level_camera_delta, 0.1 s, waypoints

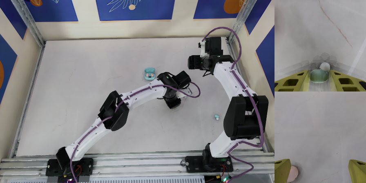R 290 794 624, 0 78 62, 100 0 0, 71. L 166 938 484, 23 96 14, 40 4 -92, 22. Camera 959, -1 86 51, 100 2 0

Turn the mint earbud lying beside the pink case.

R500500500500501499499 L507469502506471492498
